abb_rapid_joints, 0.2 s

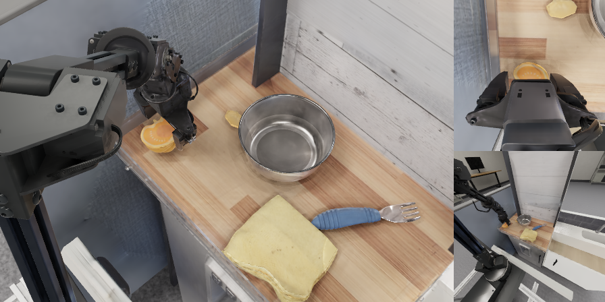R joints 40 10 31 3 38 35, 237 195 42, 11 10 -99, 3 -99 -10, 51. Camera 21 -166 620, 36 41 -84, 75 -66 0
MoveAbsJ [40.3,10.0,31.1,2.7,37.7,34.7], vmax, fine, tool0;
g_MoveTo 51.4;

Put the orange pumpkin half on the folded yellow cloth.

MoveAbsJ [40.4,11.0,31.4,2.6,36.6,34.8], vmax, fine, tool0;
